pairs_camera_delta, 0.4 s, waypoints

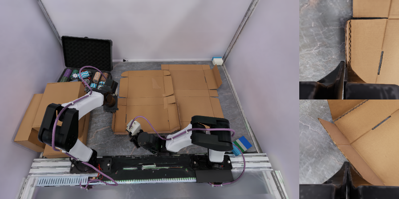R -102 197 853, -74 -24 63, 59 -68 44, 0. L -213 67 927, -3 19 98, 100 -2 3, 1. Camera 866, 1 -54 -84

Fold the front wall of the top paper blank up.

R: position x=+0 y=-14 z=-3 rotation rx=+0.9 ry=-0.6 rz=+0.4 | L: position x=-4 y=+17 z=+2 rotation rx=-2.5 ry=-0.3 rz=+0.2 grip=-1
